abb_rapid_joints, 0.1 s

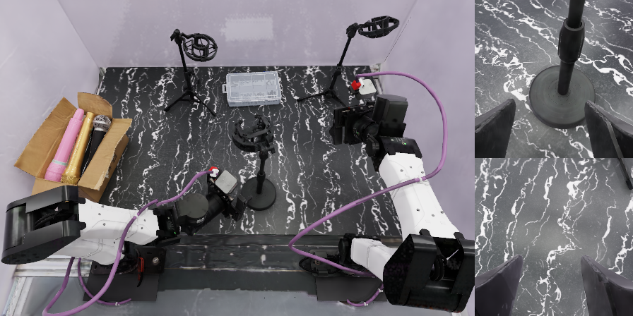R joints -6 65 48 -19 -16 -11, 339 -299 175, 80 19 -57, 23 -97 1, 59. L joints -72 76 18 46 -27 -6, 178 -8 108, 70 -69 -20, -70 -71 1, 70. Camera -131 -17 834, 49 2 -87, 1 -100 -2
T_ROB_R: MoveAbsJ [-6.1,65.2,48.4,-18.8,-16.1,-10.8], vmax, fine, tool0;
T_ROB_R: g_MoveTo 59.2;
T_ROB_L: MoveAbsJ [-72.2,76.5,17.9,45.6,-26.5,-6.1], vmax, fine, tool0;
T_ROB_L: g_MoveTo 70.3;

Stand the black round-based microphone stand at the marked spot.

T_ROB_R: MoveAbsJ [-6.2,64.9,48.4,-21.3,-17.4,-11.6], vmax, fine, tool0;
T_ROB_R: g_MoveTo 59.7;
T_ROB_L: MoveAbsJ [-75.5,76.7,17.3,40.8,-30.1,-8.2], vmax, fine, tool0;
